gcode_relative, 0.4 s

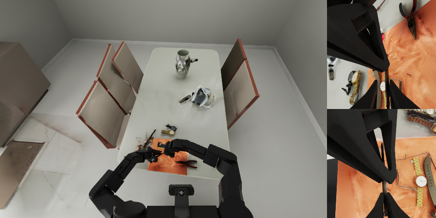R 448 72 93, 7 50 -87, 99 -14 0, 4. L 451 107 89, 33 -84 -42, -69 9 -72, 16. Camera -53 43 1200, 64 3 -77, 1 -100 -3

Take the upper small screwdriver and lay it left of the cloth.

T1 G91 G1 X-0.2 Y0.4 Z-0.2 A0.0 B-0.2 C0.1 S0.0
T2 G91 G1 X-0.2 Y0.0 Z-0.7 A0.0 B0.1 C-0.2 S0.0
